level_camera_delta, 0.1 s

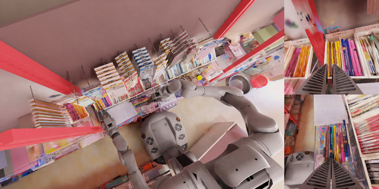R 74 1036 203, -46 88 -12, -35 -5 93, 0. L -315 982 110, -58 38 72, 81 25 53, 14. Camera 1310, 0 97 24, 100 0 0

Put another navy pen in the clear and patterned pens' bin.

R515503501498500499500 L500500500500500500499
